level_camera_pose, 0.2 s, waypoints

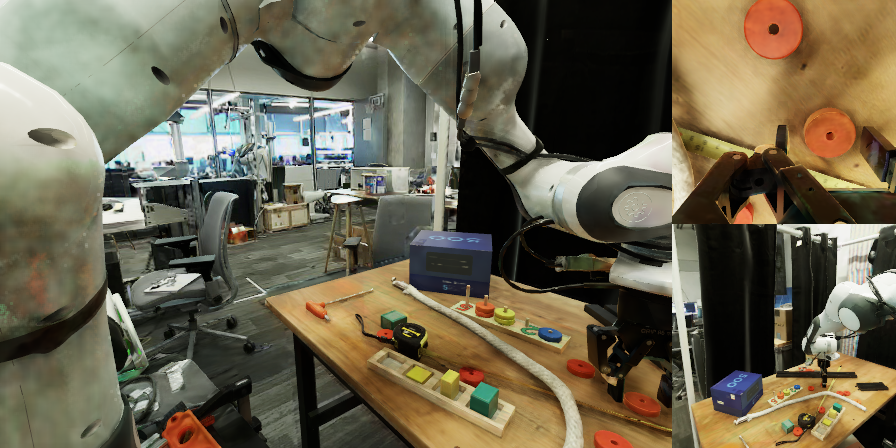R 405 336 395, -1 100 0, 98 1 -18, 52. Camera 355, -1 21 98, 100 3 0
R601584349499600500598501482052

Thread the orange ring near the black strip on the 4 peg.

R603585349500600500598500483052
